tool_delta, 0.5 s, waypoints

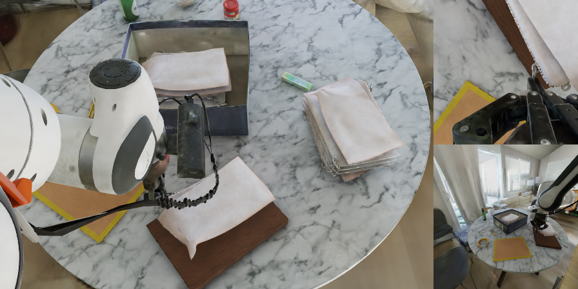R -177 767 400, -1 100 -1, 3 -1 -100, 1. Camera 869, -7 83 55, 100 9 0

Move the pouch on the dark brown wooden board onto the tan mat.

R405396456501501566499
